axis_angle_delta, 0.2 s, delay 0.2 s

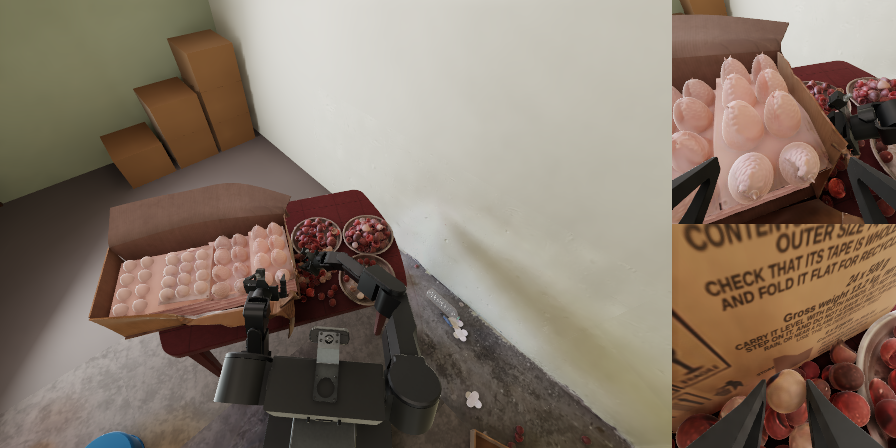R 538 168 83, 16 80 -58, 98 -19 1, 31. L 364 247 284, 93 2 -36, 3 -100 1, 99. Camera -110 -20 1204, 63 4 -78, 7 -100 1

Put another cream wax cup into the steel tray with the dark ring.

right position: -0.2 -2.8 0.4; rotation: -0.45 0.47 -0.76 3.0; gripper: 2.6
